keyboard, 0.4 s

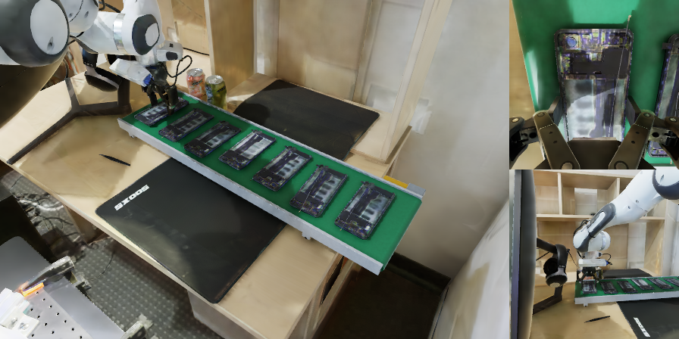R -294 587 939, -1 100 1, 78 2 -63, 76. Camera 646, -1 67 74, 100 1 0

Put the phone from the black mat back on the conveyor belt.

> f1 x39
